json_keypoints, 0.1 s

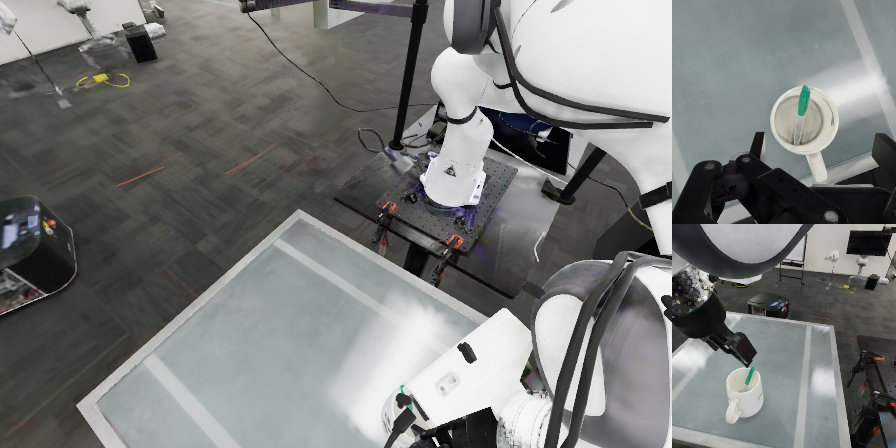R 607 216 204, -13 -35 -93, -94 34 0, 88. Camera 756 150 686, -51 -40 -76, -61 79 0
{"arm": {"points": [622.6, 257.5, 315.6, 657.8, 197.0, 204.2, 556.2, 234.0, 204.5]}}

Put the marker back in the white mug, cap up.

{"done": true}
